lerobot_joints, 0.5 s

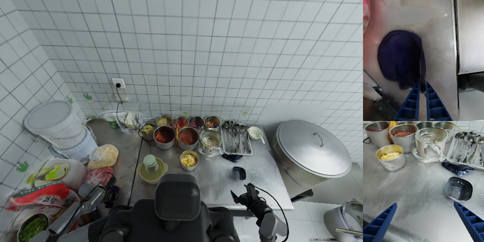R joints 35 -27 -55 -123 83 -72 38, 234 -420 204, 76 30 -58, 35 -94 -2, 101. L joints 40 74 17 -128 -113 -62 -102, 190 419 80, 17 -3 -98, -12 -99 1, 9. Camera -82 -34 1240, 65 0 -76, 2 -100 2
{"right_j1.pos": 35.4, "right_j2.pos": -26.9, "right_j3.pos": -55.1, "right_j4.pos": -123.4, "right_j5.pos": 82.6, "right_j6.pos": -72.3, "right_j7.pos": 37.8, "right_grip.pos": 100, "left_j1.pos": 40.1, "left_j2.pos": 74.3, "left_j3.pos": 17.4, "left_j4.pos": -127.8, "left_j5.pos": -112.7, "left_j6.pos": -61.9, "left_j7.pos": -102.0, "left_grip.pos": 9}

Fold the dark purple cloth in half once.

{"right_j1.pos": 35.4, "right_j2.pos": -26.9, "right_j3.pos": -55.1, "right_j4.pos": -123.4, "right_j5.pos": 82.6, "right_j6.pos": -72.3, "right_j7.pos": 37.8, "right_grip.pos": 100, "left_j1.pos": 37.2, "left_j2.pos": 77.4, "left_j3.pos": 17.7, "left_j4.pos": -109.7, "left_j5.pos": -99.7, "left_j6.pos": -58.7, "left_j7.pos": -78.1, "left_grip.pos": 0}
